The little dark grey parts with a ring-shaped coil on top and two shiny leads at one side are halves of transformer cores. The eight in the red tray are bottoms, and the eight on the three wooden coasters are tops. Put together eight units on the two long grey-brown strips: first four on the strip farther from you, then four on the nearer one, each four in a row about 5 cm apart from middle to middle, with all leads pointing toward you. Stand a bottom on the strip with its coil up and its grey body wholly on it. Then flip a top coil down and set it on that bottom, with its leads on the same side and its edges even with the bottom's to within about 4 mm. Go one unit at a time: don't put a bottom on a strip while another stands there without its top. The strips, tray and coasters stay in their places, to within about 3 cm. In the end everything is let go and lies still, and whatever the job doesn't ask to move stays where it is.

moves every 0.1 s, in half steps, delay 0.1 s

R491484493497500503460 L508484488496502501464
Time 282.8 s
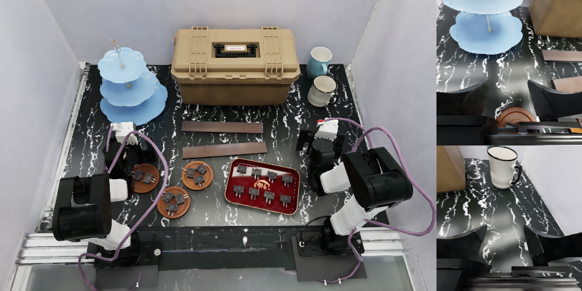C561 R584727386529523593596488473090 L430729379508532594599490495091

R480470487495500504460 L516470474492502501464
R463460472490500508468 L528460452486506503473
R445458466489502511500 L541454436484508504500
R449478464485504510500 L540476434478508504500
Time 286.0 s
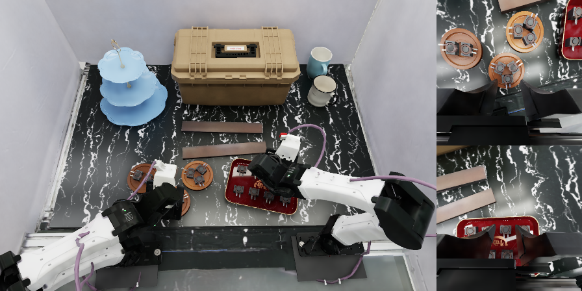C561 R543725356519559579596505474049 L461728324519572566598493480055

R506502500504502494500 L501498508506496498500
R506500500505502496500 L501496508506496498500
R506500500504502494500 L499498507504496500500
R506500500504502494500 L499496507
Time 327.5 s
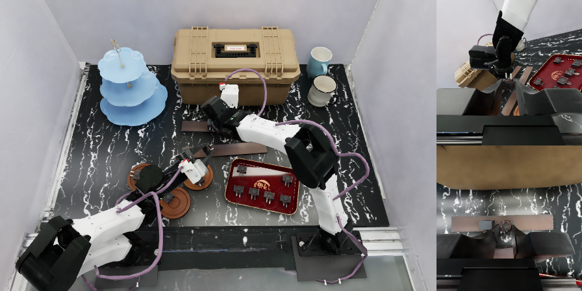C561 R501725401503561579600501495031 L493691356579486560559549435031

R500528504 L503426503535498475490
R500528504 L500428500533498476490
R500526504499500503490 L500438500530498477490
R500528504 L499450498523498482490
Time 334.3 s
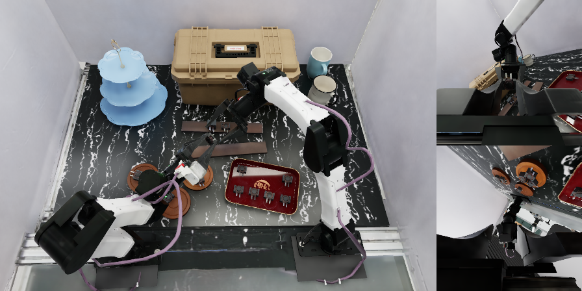C561 R493693370427561469565549442059 L494680356575464556566552446031

R487458458496492512500
R490460459494492513500
R491464461494492511500
R491464461494492511500
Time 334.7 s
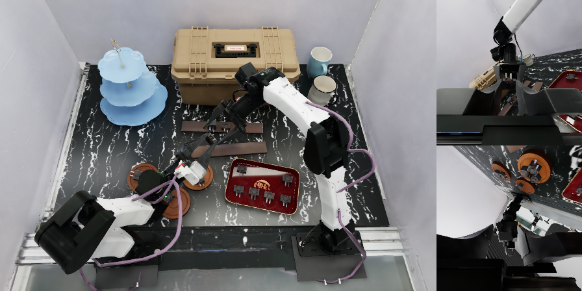C561 R492691368426559467565550443059 L494680356575464556566552446031

R490462459494492511500
R491462461494492511500
R491464463496492510500
R495466465495494509500
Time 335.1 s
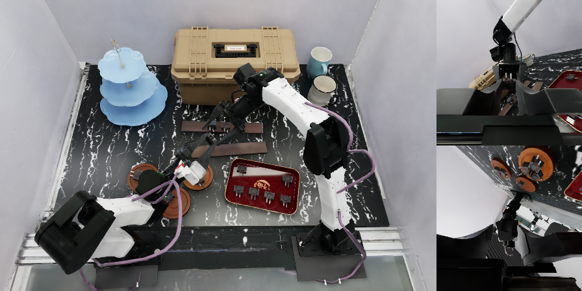C561 R491690366426558466566550444059 L494680356575464556566552446031

R496468469495494509500
R497468471495494509500
R497468471495494509500
R498470473495494509500
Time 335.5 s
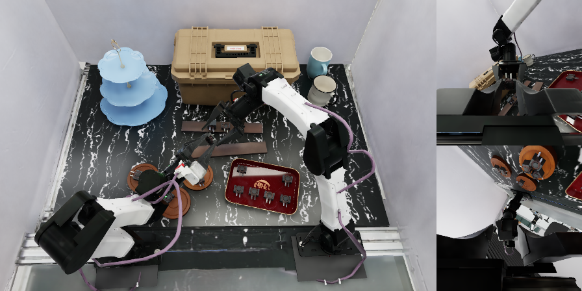C561 R490689365426557465565551444059 L494680356575464556566552446031

R498480479496496506500
R500492489
R501504497
R501508502
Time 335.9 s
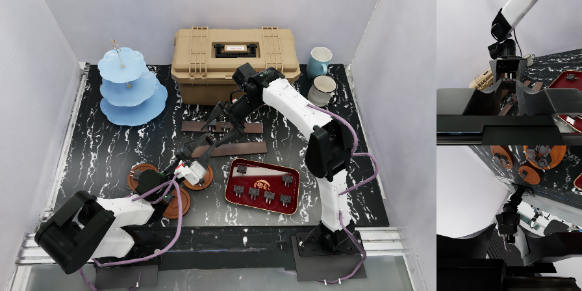C561 R490685362425554463565552444059 L494680356575464556566552446031

R501510504
R500508504
R500508504
R500508504
R500506504
R500506504
R500506504
R500506504
R500508504
R499508503499500498500
R499510503
R499510503499500496500
R501508502
R501506502
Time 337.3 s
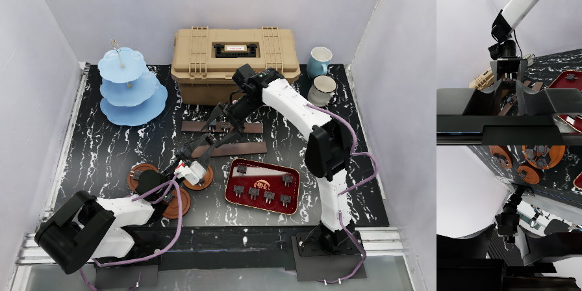C561 R490686362425554462565551444059 L494680356575464556566552446031

hold
hold
hold
hold
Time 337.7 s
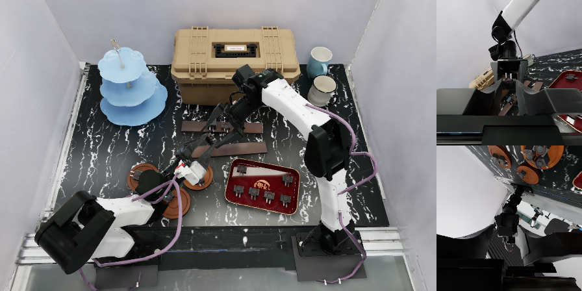C561 R490687362425554462565550443059 L494680356575464556566552446031

hold
hold
hold
hold
